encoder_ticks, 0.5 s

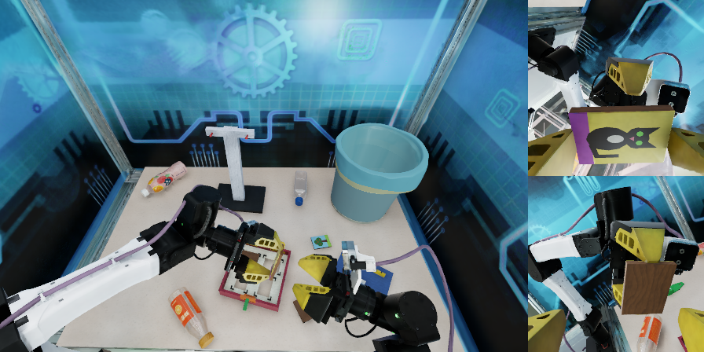R joints 12 27 19 23 -57 44, 160 -124 316, 33 93 14, 83 -22 -52, 76. L joints -41 87 69 -8 62 -103, 197 -68 304, -27 -94 -22, 51 -33 79, 61. Camera -42 -63 807, 69 3 -72, 2 -100 -1
2189,2360,2268,2307,1402,2545,76,1579,3040,2833,1961,2751,877,61

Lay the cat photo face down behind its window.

2193,2361,2273,2303,1402,2541,77,1572,3021,2818,2030,2791,862,20
